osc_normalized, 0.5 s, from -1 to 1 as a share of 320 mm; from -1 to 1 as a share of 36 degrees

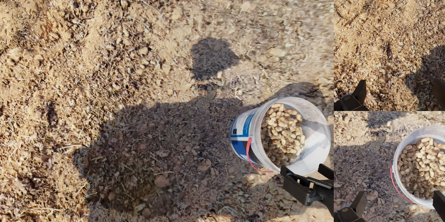R 384 -363 426, 38 -3 -92, 1 -100 4, 88. L 372 338 461, 46 -1 -89, 1 -100 2, 88. Camera 456 7 868, 13 -14 -98, -2 -99 14

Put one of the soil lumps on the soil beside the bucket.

[0.028, -0.240, -0.237, 0.063, 0.286, -0.019, -1.00, 0.000, 0.000, 0.000, 0.000, 0.000, 0.000, -1.00]
